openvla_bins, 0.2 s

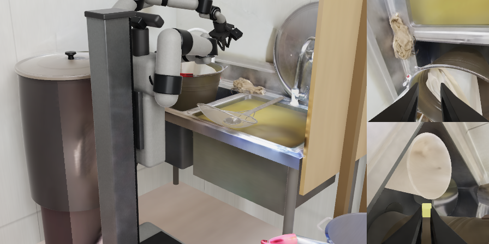R -165 -194 2166, -28 34 90, 17 -90 39, 9. L 184 -333 2021, 24 73 64, -72 57 -39, 25. Camera 954, 0 -93 -36

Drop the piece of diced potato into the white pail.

121 133 147 129 128 129 0 128 128 128 128 128 128 73
